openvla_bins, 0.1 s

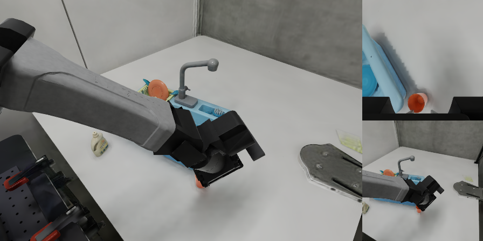R 67 136 521, 40 30 86, 40 79 -46, 27. Camera 568, 0 -73 -68

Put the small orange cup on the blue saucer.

132 131 134 128 130 130 92
